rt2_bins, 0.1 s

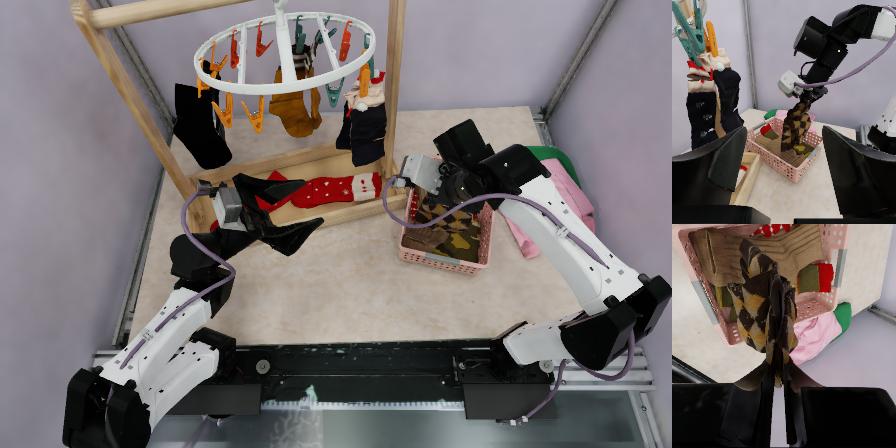R 283 -210 249, 46 4 -89, 85 -32 43, 9. L 218 96 354, 37 -84 39, -92 -40 2, 83. Camera -158 16 955, 48 4 -88, 0 -100 -4

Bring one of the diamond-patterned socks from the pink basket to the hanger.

0 122 130 129 128 127 129 255 128 128 128 128 128 128 12
